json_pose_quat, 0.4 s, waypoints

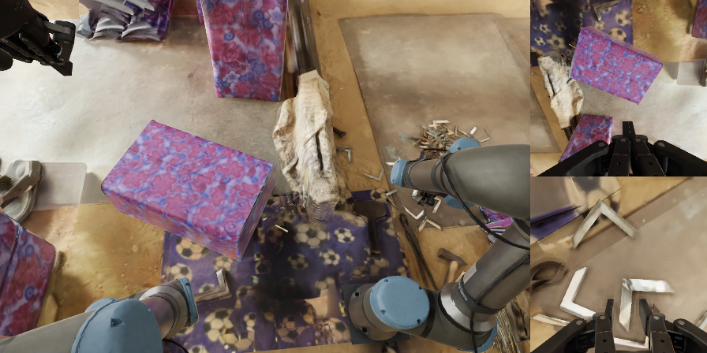R 364 -625 20, -1 0 -100, 88 -48 0, 34. L 320 250 734, 31 -4 -95, 6 100 -3, 0. Camera -84 -31 1069, 49 -3 -87, -7 -100 -1
{"right": {"position": [0.364, -0.625, 0.020], "rotation": [0.000, 0.861, 0.508, -0.003], "gripper": 0.034}, "left": {"position": [0.320, 0.250, 0.734], "rotation": [0.155, 0.026, 0.987, -0.019], "gripper": 0.000}}

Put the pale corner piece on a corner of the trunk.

{"right": {"position": [0.364, -0.625, 0.016], "gripper": 0.035}, "left": {"rotation": [0.155, 0.026, 0.987, -0.018]}}
